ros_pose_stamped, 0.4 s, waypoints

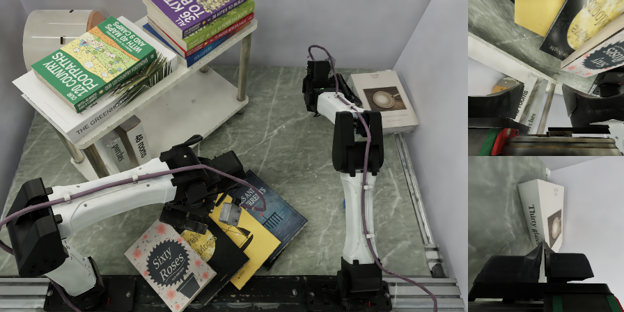R 572 -416 45, 45 -80 -40, -6 -47 88, 0. L 195 102 160, 33 6 -94, -92 27 -30, 85. Camera -180 6 957, 52 -4 -86, -1 -100 4
right_pose: {position: {x: 0.5724, y: -0.4159, z: 0.0453}, orientation: {x: 0.831, y: 0.095, z: 0.214, w: 0.504}}
right_gripper: {position: 0.0000}
left_pose: {position: {x: 0.1951, y: 0.1018, z: 0.1596}, orientation: {x: -0.598, y: 0.783, z: -0.074, w: 0.151}}
left_gripper: {position: 0.0845}

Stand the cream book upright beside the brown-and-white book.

right_pose: {position: {x: 0.5621, y: -0.4370, z: 0.0247}, orientation: {x: 0.835, y: 0.105, z: 0.177, w: 0.511}}
left_gripper: {position: 0.0848}
